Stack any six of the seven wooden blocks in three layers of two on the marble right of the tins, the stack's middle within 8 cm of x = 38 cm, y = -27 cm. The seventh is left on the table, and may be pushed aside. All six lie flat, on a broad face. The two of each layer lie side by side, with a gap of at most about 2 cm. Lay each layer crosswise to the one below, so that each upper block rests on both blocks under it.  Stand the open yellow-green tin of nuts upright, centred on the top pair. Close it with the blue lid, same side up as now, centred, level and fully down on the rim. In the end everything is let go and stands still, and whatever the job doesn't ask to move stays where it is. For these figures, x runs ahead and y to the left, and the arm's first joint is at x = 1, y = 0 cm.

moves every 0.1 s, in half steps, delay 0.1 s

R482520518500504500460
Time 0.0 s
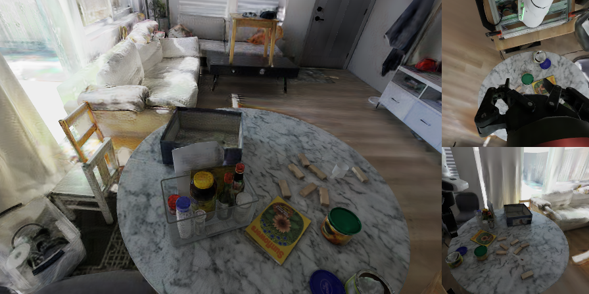C539 R623566322505599490409501458089e655482215

R464540534502506501460
R435572562504512501460
R410596582504516501467
R395612595502520501477
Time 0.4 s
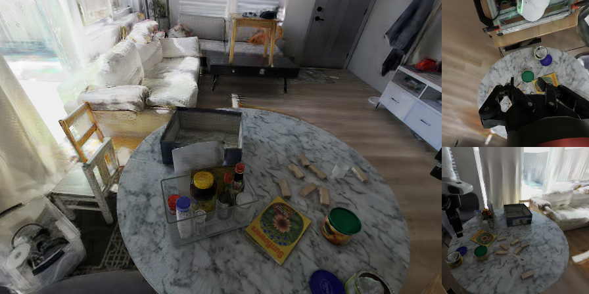C539 R619571327504600493408501460062e653480220

R391618600502520499486
R390618607500522500500
R390614613502522499500
R389612615502522501500
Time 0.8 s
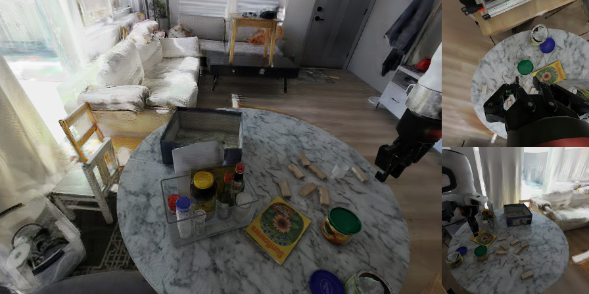C539 R604588339503600495405502469043e643477239

R389614615502522501500
R389616615502522501500
R389616615502522501500
R389618615503522503500
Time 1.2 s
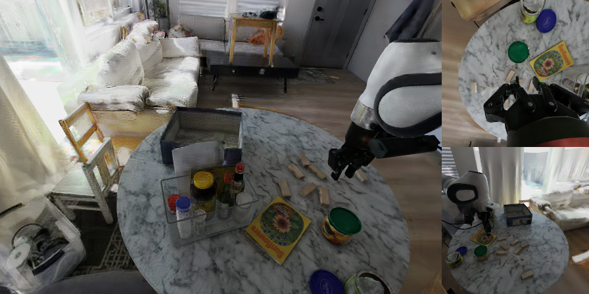C539 R590604354502600497403502478043e630480260

R389622615503522503500
R399622606503520503500
R410620594503520503500
R430604574502516501500
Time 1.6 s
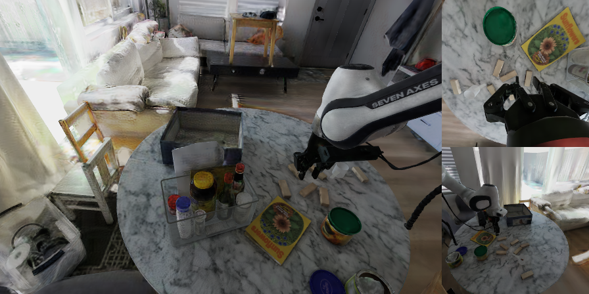C539 R576621367501600499401501487043e617489278

R450584555501514502500
R466560538501510502500
R477540526501508504500
R482520518501506504500
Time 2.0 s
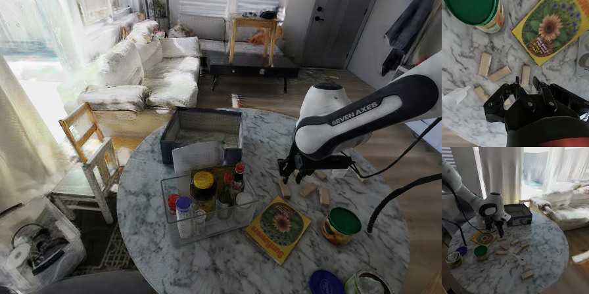C539 R570634374502600499400501492043e610498288

R486508510
R488500508
R490498507
R489498505
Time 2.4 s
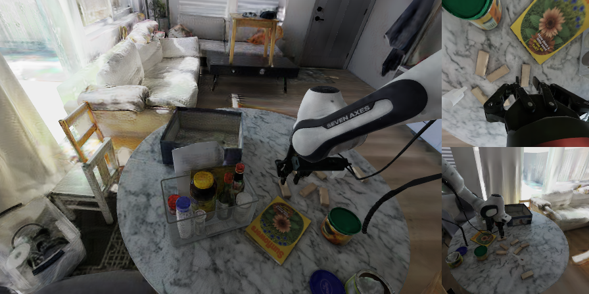C539 R569636375501600500400501492043e609500290

R491500505
R491500505
R495502504
R497502503
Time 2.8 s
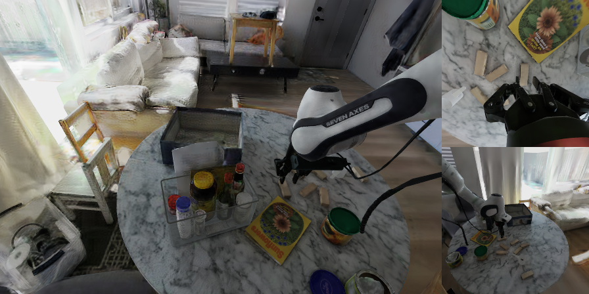C539 R568636376500600500400500494043e609500290

hold
hold
hold
hold
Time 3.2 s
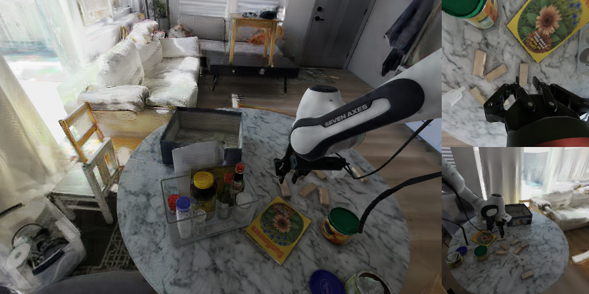C539 R568636376500600500400500494043e609501290

hold
R502514501
R502528501500498500500
R501538504
R502542506
R502538506
R503534503
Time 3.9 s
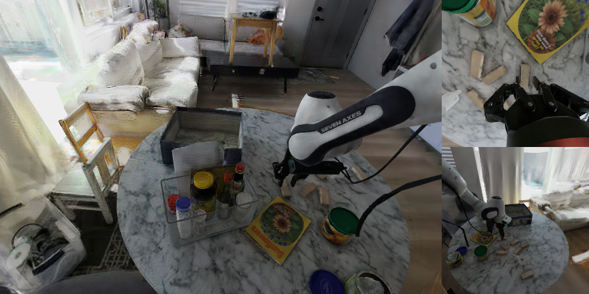C539 R568641376500600500400500494043e608503292

R501520502
R501510502
hold
hold
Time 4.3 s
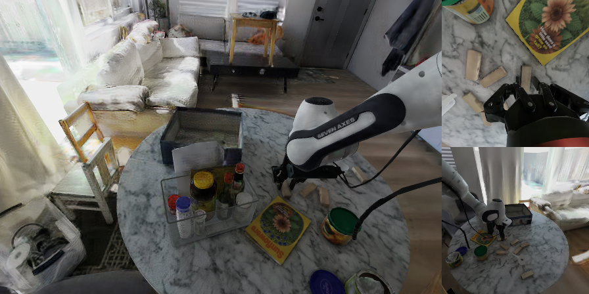C539 R568644376500600500400500494043e607505293

hold
hold
hold
hold
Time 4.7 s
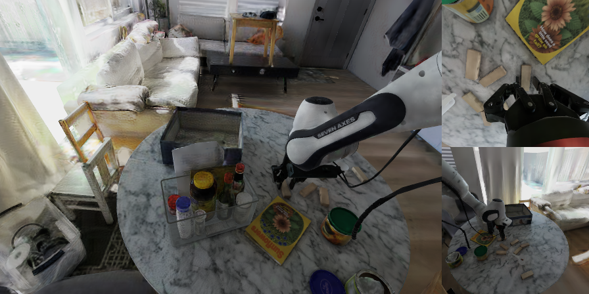C539 R568644376500600500400500494043e607505294

R502500499500498500460
R500500500500498500460
R499500498500500500460
R499500498500500500470
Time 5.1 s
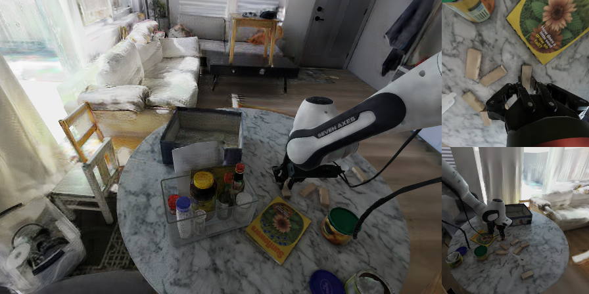C539 R568644376500600500400500493027e607505294

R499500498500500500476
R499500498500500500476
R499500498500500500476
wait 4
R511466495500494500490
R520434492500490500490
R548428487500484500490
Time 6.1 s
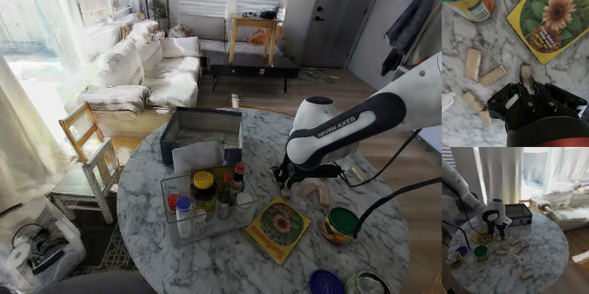C539 R568643377500600500400500492024e608504293

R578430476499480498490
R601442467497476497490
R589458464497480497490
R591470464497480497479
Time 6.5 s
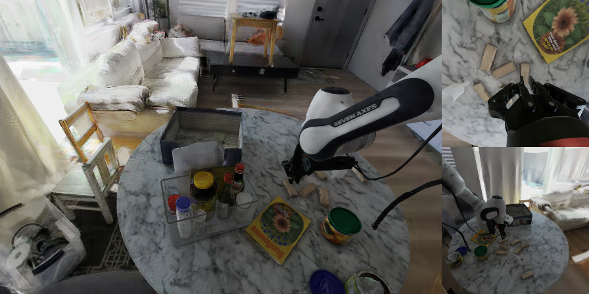C539 R576636377498600501401499483017e613499290

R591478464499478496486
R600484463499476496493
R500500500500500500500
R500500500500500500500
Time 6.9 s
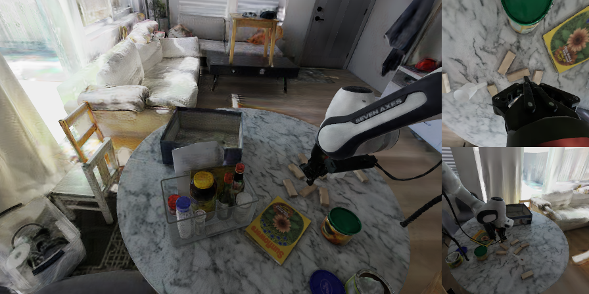C539 R588634374499600500403499474000e618495288

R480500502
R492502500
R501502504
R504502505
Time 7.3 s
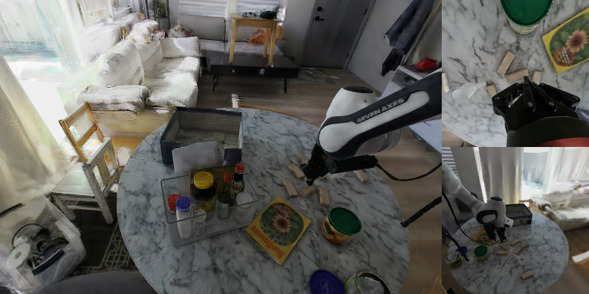C539 R586634373498600500404498473000e618495288

R504502505
R481508514501508498540
R459512523501514496540
R438518529501516496540
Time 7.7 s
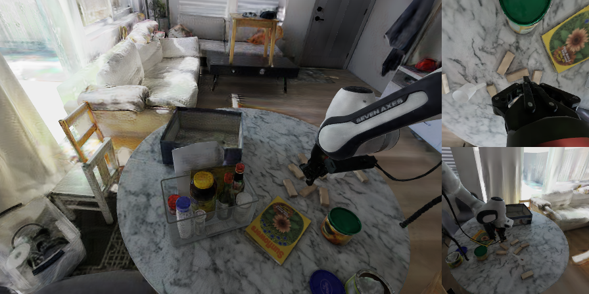C539 R586634374498600500403498476007e617495288

R426522531500516494531
R435526526498514494522
R450526522498512492512
R474524516498508492500
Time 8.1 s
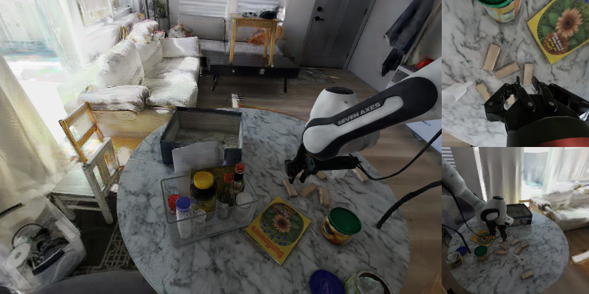C539 R575637378498600501401498484041e613499291

R489522512498504494500
R500514506498502494500
R503506503498500494500
hold
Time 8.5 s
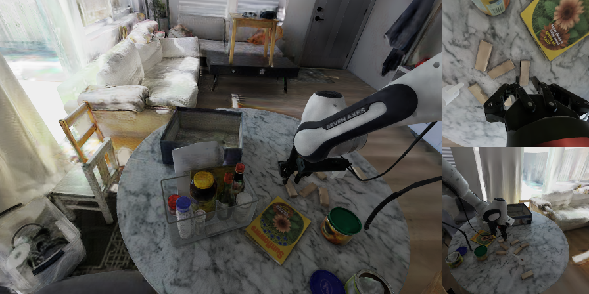C539 R573641380499600500401499487043e611503294

hold
R501496498
R503496497
R503498497
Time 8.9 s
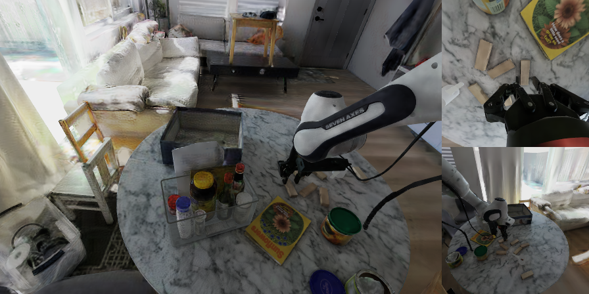C539 R573641380499600500401499487043e610503294

hold
hold
hold
hold
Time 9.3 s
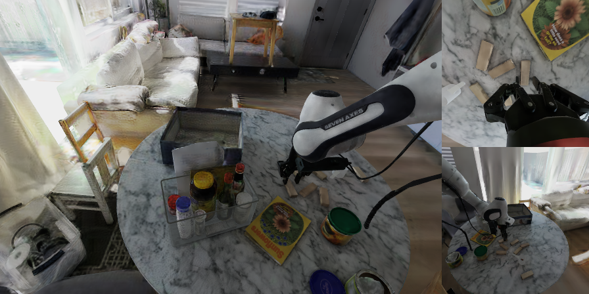C539 R573640380501600500401501487043e610503294

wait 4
R499512502
R498524507
R497532505
R499534504
R497526505
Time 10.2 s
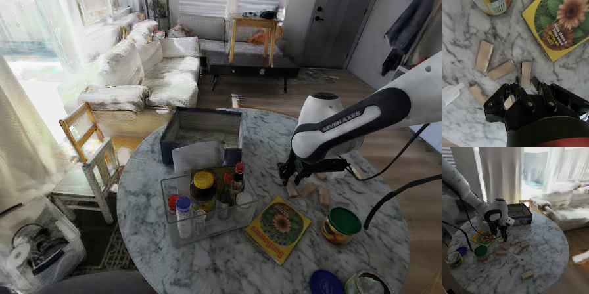C539 R573643379502600499401501487043e609505295

R496514507
R494506508
R494502508
R494500508
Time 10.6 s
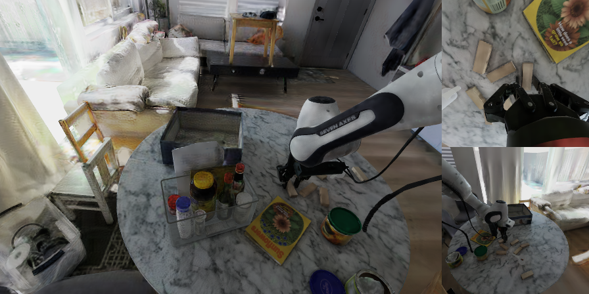C539 R574645379502600498401502487043e608506296

R496500507
R495502506
hold
R498502499501500502460
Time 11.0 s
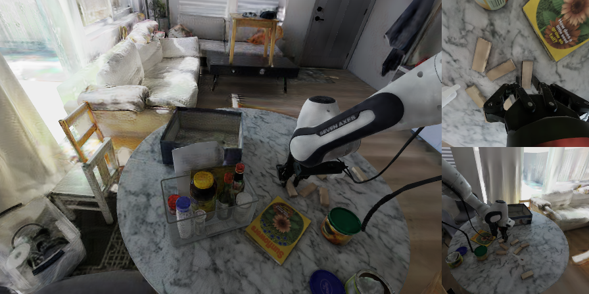C539 R573645380502600500401501487043e608506296

R499502498501500502460
R499500496501500502460
R501500496501500502470
R501500496498500501476
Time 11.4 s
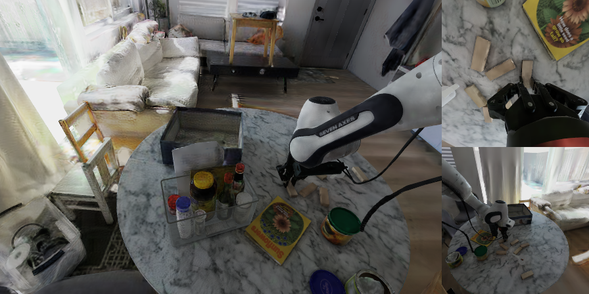C539 R573646381501600501401501487024e608506296

R500500494498500501476
R501500496498500501476
R501500496
R501500496
R501500496
R503500495
R508468491498496501490
R515438487498492501490
R542430481498484501490
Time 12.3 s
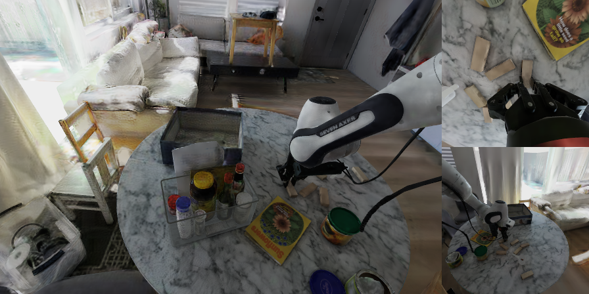C539 R573645381501600500401501486024e609506296

R568428477500480500490
R590436473500476500490
R601454467499474498490
R603466467499474498490
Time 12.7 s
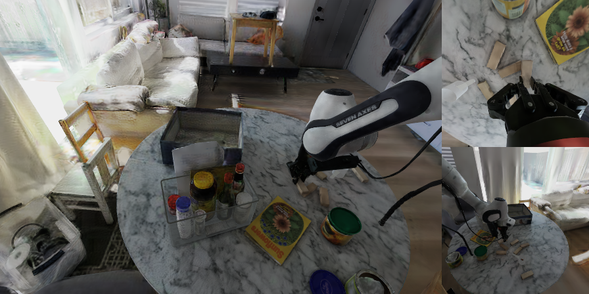C539 R581638379500600500402500478024e614500292

R601476467502472499490
R571480478502478499490
R571482480504478499490
R574482482504478499490
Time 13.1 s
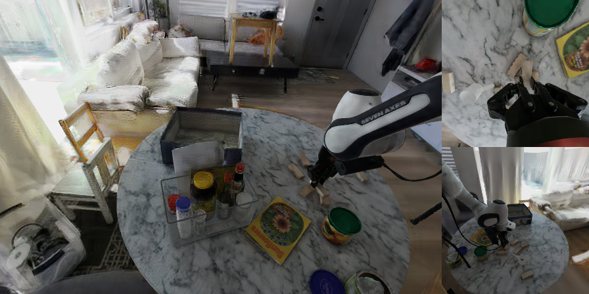C539 R595637374500600498405499468024e620495289

R586482480506474498490
R569482487506480498490
R573480486506480498490
R577480485506478498490
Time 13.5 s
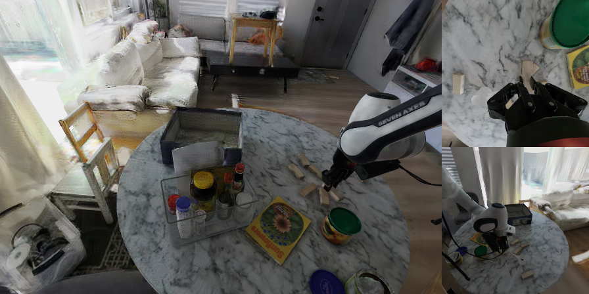C539 R606637371500600498408499460024e625493287

R587482484504474499490
R570482489504480499490
R570492489506480498490
R562498491506480500490
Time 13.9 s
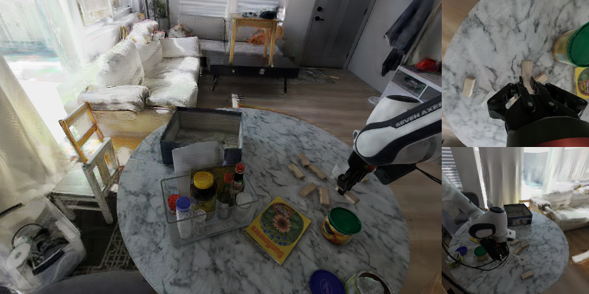C539 R617637368500600498412499452024e629491286

R560504490506478498490
R558504493504480499490
R545500497504484499490
R528504504506488498490
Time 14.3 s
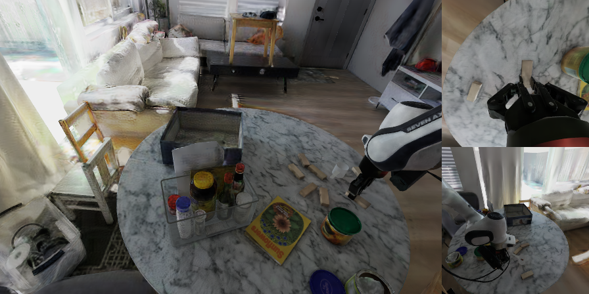C539 R625639365500600498416499445024e632490286

R515508508506490498490
R507512510506492498490
R506514513504492499490
R508518514504492499490
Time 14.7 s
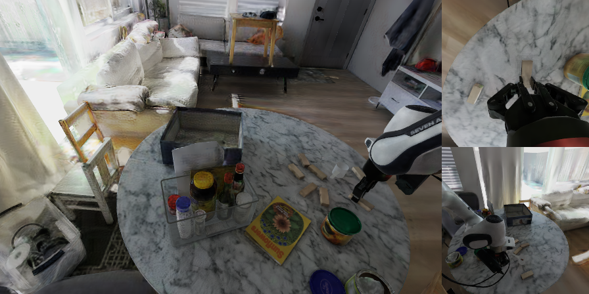C539 R627641364500600498418499443024e633491286

R511518515504492499490
R512520517504494499490
R510516518504494499490
R508508519504494499490
